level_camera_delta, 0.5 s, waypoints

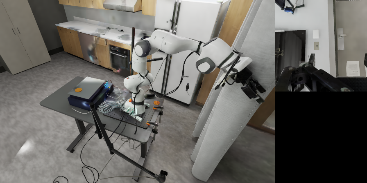R 558 412 488, 66 54 -52, 62 0 78, 87. Camera 1027, 0 61 79, 100 0 0

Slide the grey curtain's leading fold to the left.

R547498575500497499501
